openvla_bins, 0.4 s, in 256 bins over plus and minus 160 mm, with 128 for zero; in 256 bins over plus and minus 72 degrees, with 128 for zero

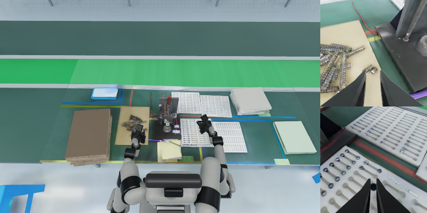R 289 122 1314, -48 -33 81, 83 -47 30, 8. L -123 176 1253, 31 -42 85, 94 30 -19, 20. Camera 1238, 0 -53 -85

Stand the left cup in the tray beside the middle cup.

126 128 147 128 128 128 10 128 128 128 128 128 128 63
